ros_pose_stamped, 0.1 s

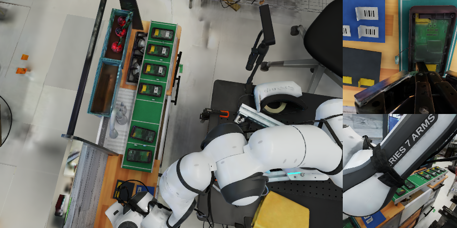R 621 380 37, 17 2 -98, -14 99 -1, 1. Camera 455 201 1291, 5 -24 -97, -98 -19 0
pose: {position: {x: 0.6212, y: 0.3804, z: 0.0373}, orientation: {x: -0.070, y: 0.994, z: 0.002, w: 0.087}}
gripper: {position: 0.0008}

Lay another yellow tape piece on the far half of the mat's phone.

pose: {position: {x: 0.6202, y: 0.3799, z: 0.0376}, orientation: {x: -0.069, y: 0.994, z: 0.005, w: 0.084}}
gripper: {position: 0.0000}
